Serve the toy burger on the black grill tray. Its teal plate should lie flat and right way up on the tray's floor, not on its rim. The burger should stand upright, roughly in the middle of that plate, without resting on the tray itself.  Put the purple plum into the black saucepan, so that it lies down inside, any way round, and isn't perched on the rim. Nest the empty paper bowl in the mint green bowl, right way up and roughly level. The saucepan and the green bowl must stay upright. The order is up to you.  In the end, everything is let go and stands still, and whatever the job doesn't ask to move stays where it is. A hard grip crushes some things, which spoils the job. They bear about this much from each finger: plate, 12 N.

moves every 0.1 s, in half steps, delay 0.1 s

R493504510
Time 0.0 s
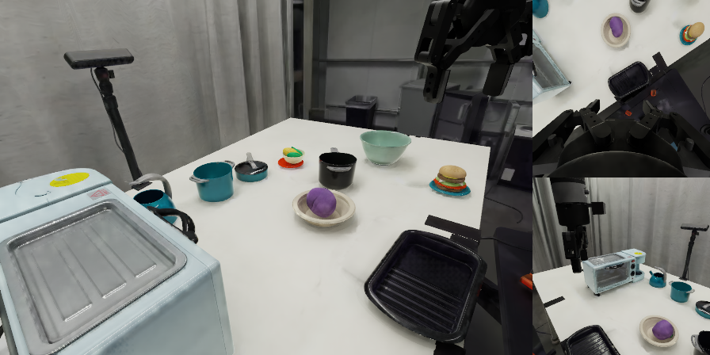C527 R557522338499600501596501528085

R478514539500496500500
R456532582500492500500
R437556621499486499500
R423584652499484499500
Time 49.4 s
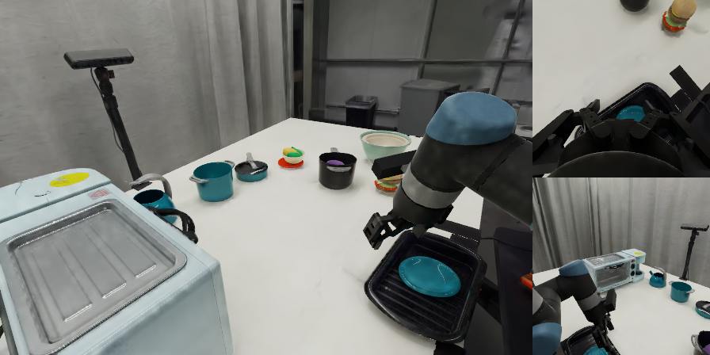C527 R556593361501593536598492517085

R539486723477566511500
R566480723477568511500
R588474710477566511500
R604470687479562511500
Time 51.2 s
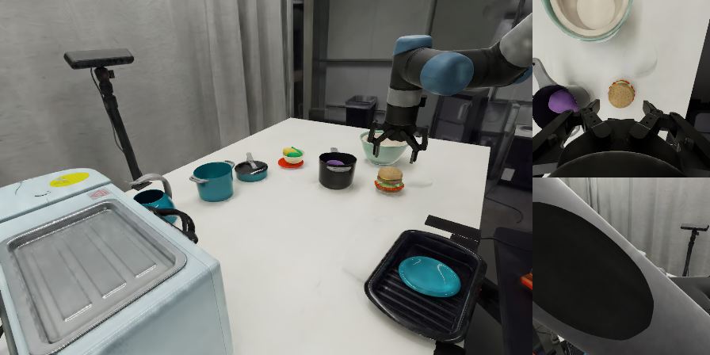C527 R583584429504600507584500446085

hold
R499526504
R500574508
R500596508
R502564504
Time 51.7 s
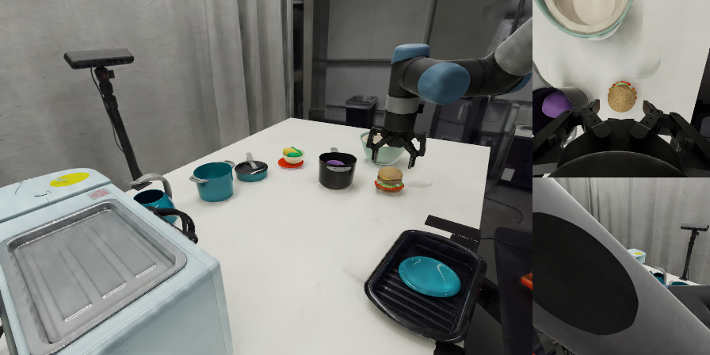C527 R583591431504600507584500446085

R500522500
hold
hold
hold
R500498500500500500460
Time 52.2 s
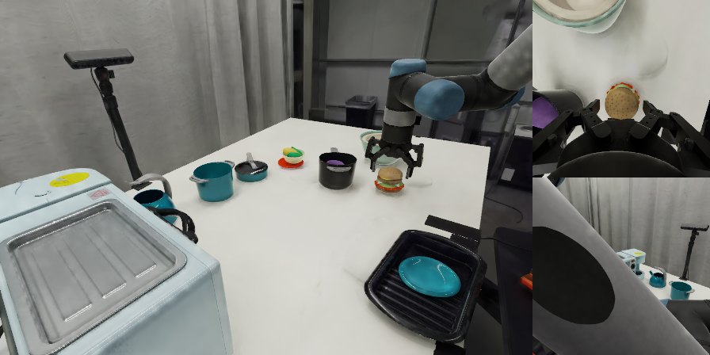C527 R583596431504600507584500446085

R500496500500500500460
R500494500500500500460
R500490500500500500460
R500490500500500500460
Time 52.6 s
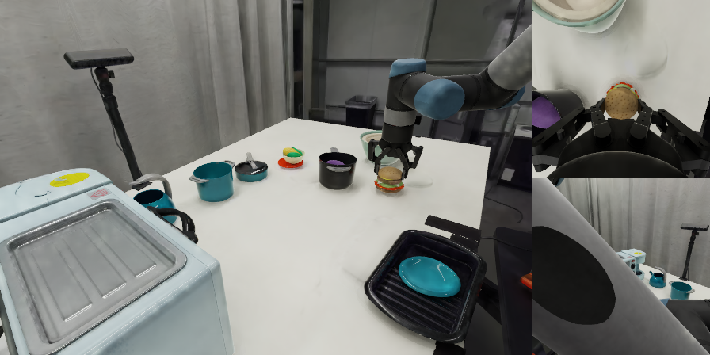C527 R583596431504600507584500446059

R500486503501500499460
R499476504501500499460
R499466504
R499464504
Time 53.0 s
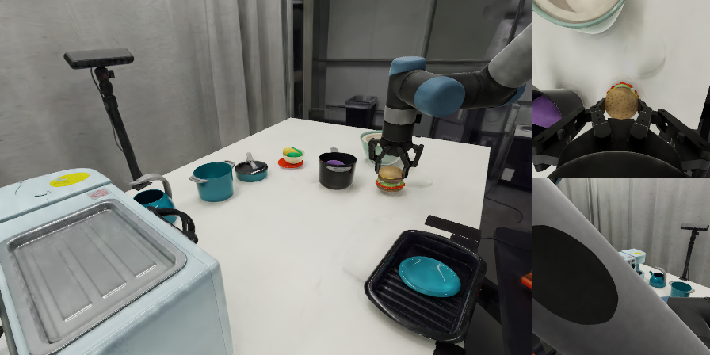C527 R583594430505600506584499446059

R499474504
R499484504
R499490504
R499492504
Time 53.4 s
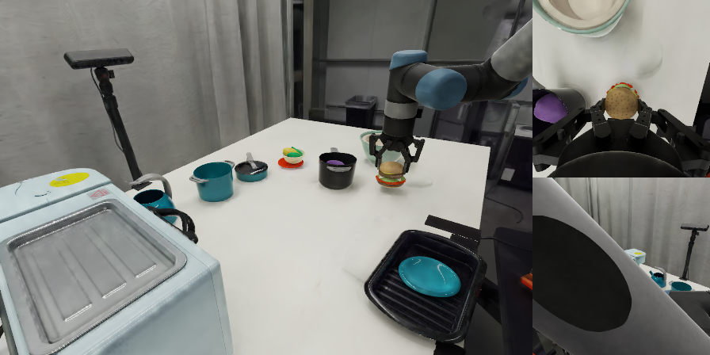C527 R583592430505600506584499446059

R499492504
R499494501
R499496501
hold
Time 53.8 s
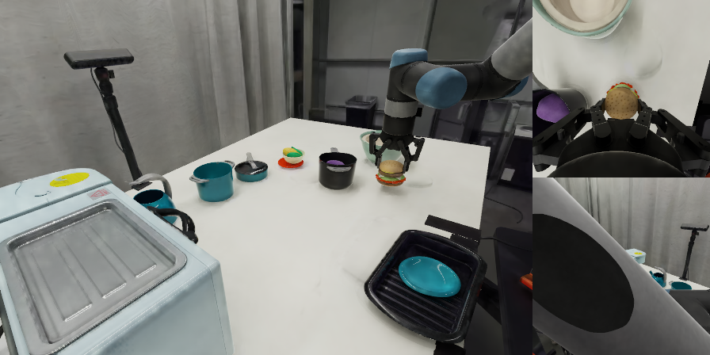C527 R583591431505600507584500446059

hold
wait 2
R490494481
R468480431
R440464360
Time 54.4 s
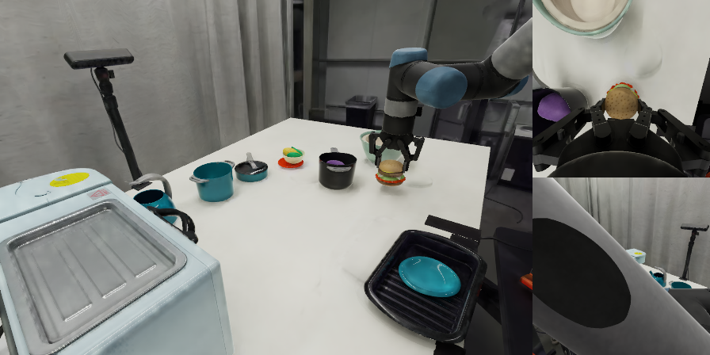C527 R582590429505600507584500446059

R425456293
R428460248
R445474223
R469492223
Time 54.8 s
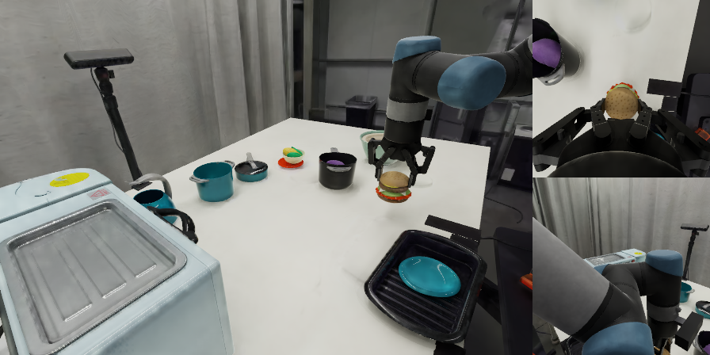C527 R570583392505600507584499446059

R495510251
R510518300
R513516372
R507510442
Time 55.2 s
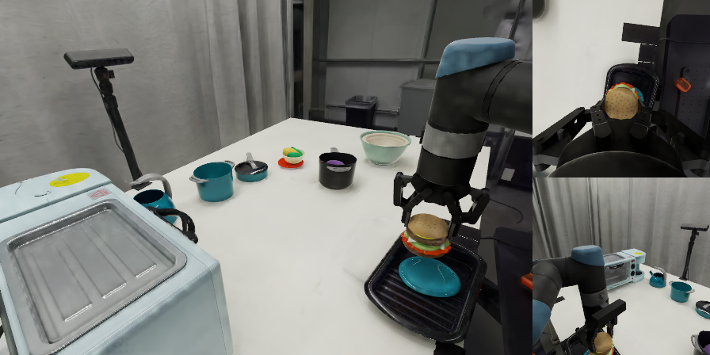C527 R568584350505600507584500446059

R502506486
R501504499
R503504497
R503504497
R503504497
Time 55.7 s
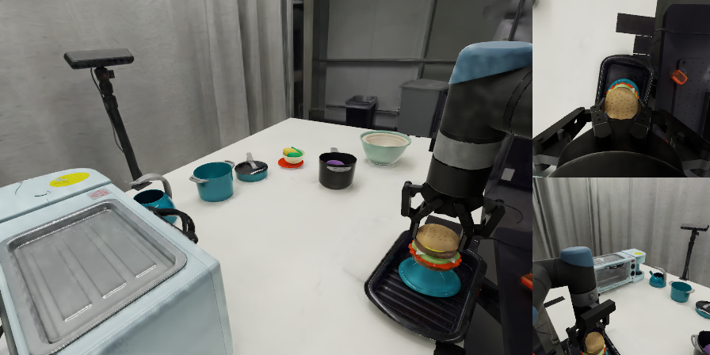C527 R569584346505600507584500446059

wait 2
R501522501
R503560503
R506576500
R504552498
